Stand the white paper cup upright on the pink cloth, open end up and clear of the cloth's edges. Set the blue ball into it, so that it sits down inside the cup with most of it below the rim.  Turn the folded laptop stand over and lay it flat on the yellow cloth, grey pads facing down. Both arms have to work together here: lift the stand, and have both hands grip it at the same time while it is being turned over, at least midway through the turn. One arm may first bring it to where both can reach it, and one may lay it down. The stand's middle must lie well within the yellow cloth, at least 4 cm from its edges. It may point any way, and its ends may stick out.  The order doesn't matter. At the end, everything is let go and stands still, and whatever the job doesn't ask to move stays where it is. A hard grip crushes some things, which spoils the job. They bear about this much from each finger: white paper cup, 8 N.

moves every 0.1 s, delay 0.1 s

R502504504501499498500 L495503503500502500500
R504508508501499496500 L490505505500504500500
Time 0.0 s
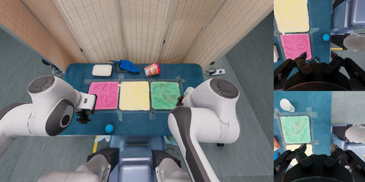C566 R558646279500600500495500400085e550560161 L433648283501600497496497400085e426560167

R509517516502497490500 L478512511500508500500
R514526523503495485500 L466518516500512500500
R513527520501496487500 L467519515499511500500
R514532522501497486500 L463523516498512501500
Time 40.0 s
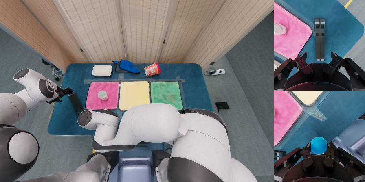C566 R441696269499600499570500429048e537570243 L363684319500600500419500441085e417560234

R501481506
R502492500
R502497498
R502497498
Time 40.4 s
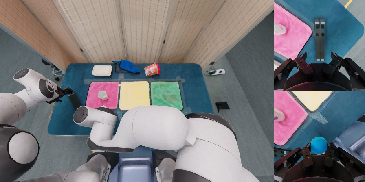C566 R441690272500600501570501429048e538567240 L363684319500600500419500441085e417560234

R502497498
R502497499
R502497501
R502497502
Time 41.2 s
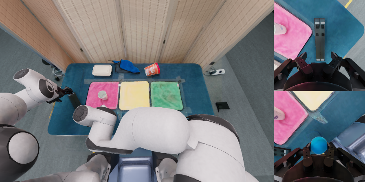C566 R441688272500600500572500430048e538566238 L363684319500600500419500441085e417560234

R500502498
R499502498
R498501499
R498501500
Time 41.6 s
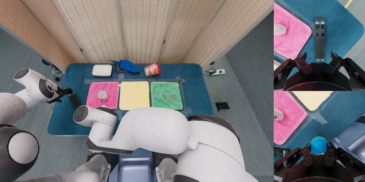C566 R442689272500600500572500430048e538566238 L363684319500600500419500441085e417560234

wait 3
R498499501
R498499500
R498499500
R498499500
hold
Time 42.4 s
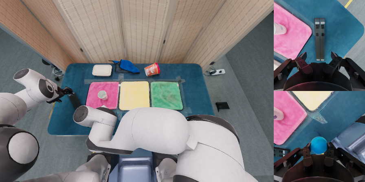C566 R442689272500600500572500431048e538566238 L363684319500600500419500441085e417560234

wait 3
R498498506500503500490
R496496512500505500490
R492492526500509500490
R490490536500514500490
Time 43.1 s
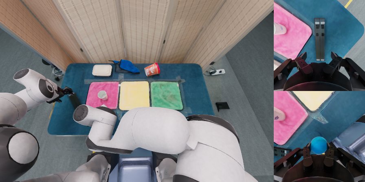C566 R441688274499600500571501429048e538566238 L363684319500600500419500441085e417560234

R491492532499513499490
R489493534498514499490
R487495534497515499490
R484496538496517499490
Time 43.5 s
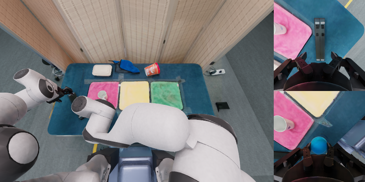C566 R439683285499600503561504421048e536567239 L363684319500600500419500441085e417560234

R485501530496514499490
R484504532495515499490
R484507535495516499490
R483507541495517499490
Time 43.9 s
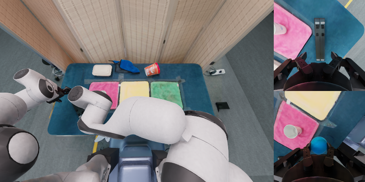C566 R436679296499600504550504413048e534570242 L363684319500600500419500441085e417560234

R486509533495514499490
R485511535495515499490
R485514538495516499490
R484514543496518499490
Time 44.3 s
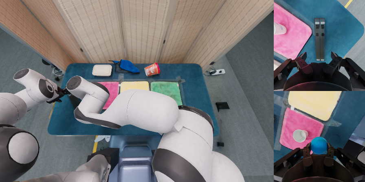C566 R432677307499600504538504407048e530575247 L363684319500600500419500441085e417560234

R486515536496514499490
R486517536496514499490
R488518534496514499490
R489518534496514498490
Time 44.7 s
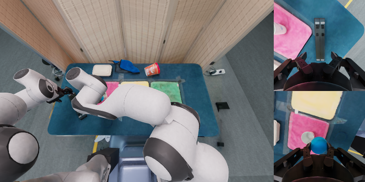C566 R428676317498600503525504403048e526581251 L363684319500600500419500441085e417560234

R490518531496513498490
R493519524496510498490
R494519520496509498490
R496519517496508498490
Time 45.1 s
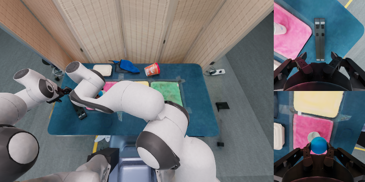C566 R425677326498600503516503401048e522587255 L363684319500600500419500441085e417560234

R497518515497508498490
R498518514497508498490
R499518513497507498490
R500518512497507498490
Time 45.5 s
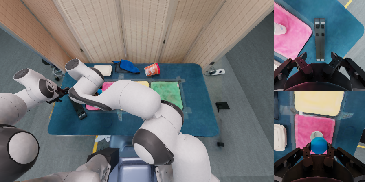C566 R424677329498600503511503401048e519591256 L363684319500600500419500441085e417560234

R500518513497507498490
R501518510497506498490
R502519508496505498490
R503519505496504498490
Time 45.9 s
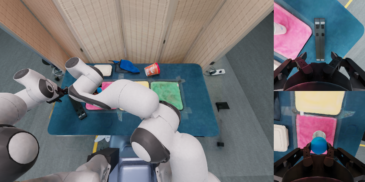C566 R423677332498600503509503400048e518593257 L363684319500600500419500441085e417560234

R503519503496504497490
R504518503497504497490
R504518502497504498490
R503516503498503498490
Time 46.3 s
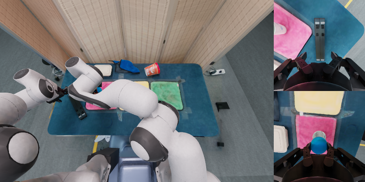C566 R423678332499600502507502400048e517595258 L363684319500600500419500441085e417560234

R502512503
R501506503
R500500502
R500496501
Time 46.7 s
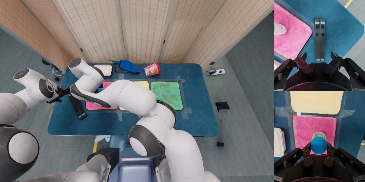C566 R423682333500600499505499400048e516598259 L363684319500600500419500441085e417560234

R501495501
R502497500
R503498500
R504499500
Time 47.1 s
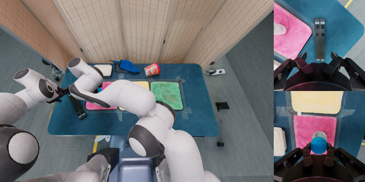C566 R423682333500600499504500400048e515598259 L363684319500600500419500441085e417560234

R503499499
R503499499
R503499498
R503499498
R503499498
R503499498
R503499499
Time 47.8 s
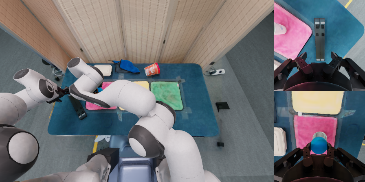C566 R423681333500600500505500400048e515598259 L363684319500600500419500441085e417560234

R502500500
hold
hold
hold
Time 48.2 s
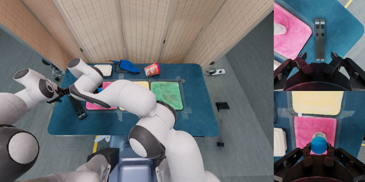C566 R424681333501600500505500400048e516598259 L363684319500600500419500441085e417560234

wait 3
R499503500
R499506500
R499512499
R500517500
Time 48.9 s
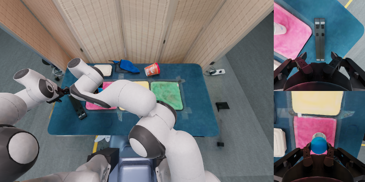C566 R424682333501600500505500400048e516598259 L363684319500600500419500441085e417560234

R500522501
R500524501
R499520502
R497519502
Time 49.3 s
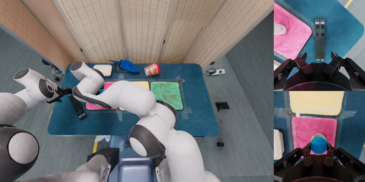C566 R425687332502600500505500400048e516598259 L363684319500600500419500441085e417560234

R496517503
R495516504
R494517504
R494517504
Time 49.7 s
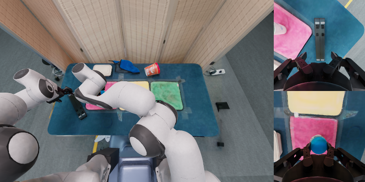C566 R426690331502600500505500400048e516598259 L363684319500600500419500441085e417560234

R494516504
R493516504
R493515504
R493513504
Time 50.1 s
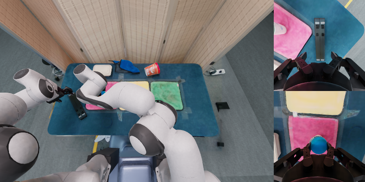C566 R426693331502600500505500400048e516599260 L363684319500600500419500441085e417560234

R493511504
R493509504
R493507505
R494506504
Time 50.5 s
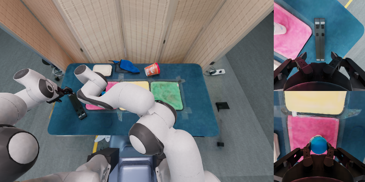C566 R426694332501600500505500400048e516600260 L363684319500600500419500441085e417560234

R495504504
R496502503
R496500503
R497499502
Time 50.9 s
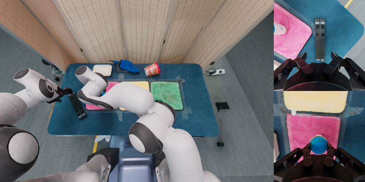C566 R425696332500600500505500400048e516601261 L363684319500600500419500441085e417560234

R499498501
hold
R502499499
R502500499
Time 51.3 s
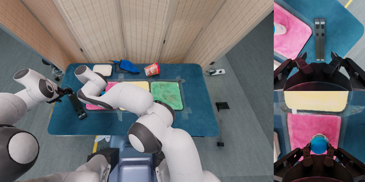C566 R424696333500600501505501400048e515602261 L363684319500600500419500441085e417560234

R503500499
R502500499
R502500499
R502500498
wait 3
R500499499500500500537
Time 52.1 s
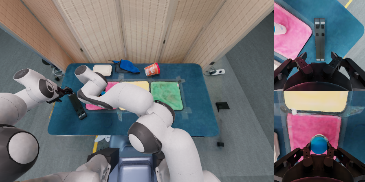C566 R424696333500600500505500400048e515602261 L363684319500600500419500441085e417560234

R500499499500500500537
R501499499500500500537
R501499500500500500527
R501499500500500500515
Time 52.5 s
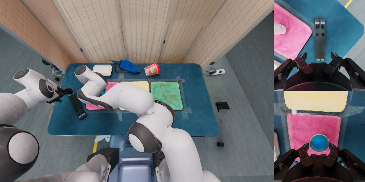C566 R424696333500600500505500400076e515602261 L363684319500600500419500441085e417560234

hold
hold
hold
hold
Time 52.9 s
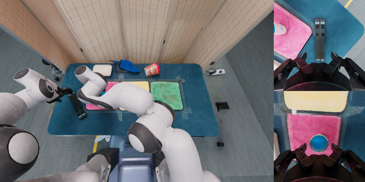C566 R424696333500600500505500400085e515602261 L363684319500600500419500441085e417560234

hold
hold
hold
hold
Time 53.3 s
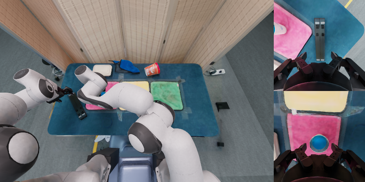C566 R424696333500600500505500400085e515602260 L363684319500600500419500441085e417560234

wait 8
R500494499 L499505500
R500488499 L499510500
R504475498499500502500 L497523501
R508464498499500504500 L495536501
R517458495499499508500 L492547501500500501500
R526457493499499511500 L491554501
